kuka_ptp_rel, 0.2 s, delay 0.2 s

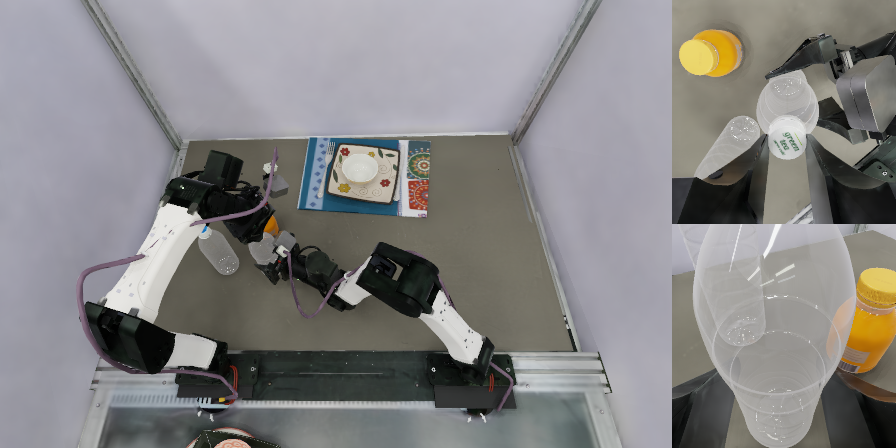R joints 62 131 61 71 -1 -1, 276 202 78, 47 88 1, 88 -47 0, 63. L joints -17 81 83 -68 15 31, 274 197 214, 30 -36 -88, -77 -63 -1, 29. Camera -141 -25 964, 50 4 -87, 1 -100 -4

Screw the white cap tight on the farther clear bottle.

R: PTP_REL {A1 -0.05, A2 0.02, A3 0.01, A4 0.02, A5 -0.12, A6 -0.02}
R: GRIP(58.2)
L: PTP_REL {A1 -0.66, A2 -1.36, A3 -0.43, A4 2.75, A5 -2.87, A6 -8.70}
L: GRIP(21.8)
